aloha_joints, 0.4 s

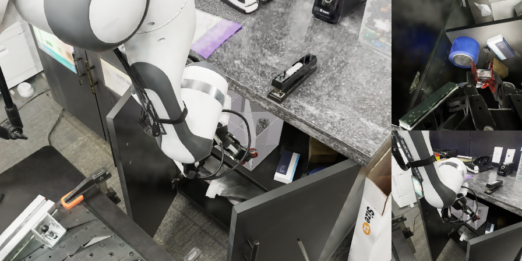R joints 5 53 -1 -103 -110 155 124, 657 17 276, 52 -36 -77, 32 92 -22, 26. Camera 122 -360 1052, 48 48 -73, 71 -70 0
[0.095, 0.927, -0.019, -1.797, -1.926, 2.702, 2.169, 0.29]

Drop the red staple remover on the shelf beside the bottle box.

[0.060, 0.956, 0.036, -1.774, -2.273, 2.654, 2.470, 0.00]
